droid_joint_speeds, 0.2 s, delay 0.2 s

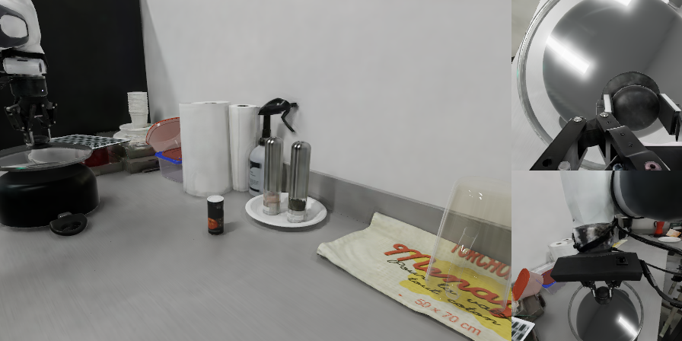R joints 45 20 -4 -119 0 137 100, 443 386 202, -1 0 -100, 85 52 -1, 47. Camera 268 -605 399, 67 68 -31, 71 -70 2

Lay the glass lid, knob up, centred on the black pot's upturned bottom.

[0.00, 0.03, -0.01, 0.00, 0.01, 0.03, -0.01, 0.93]
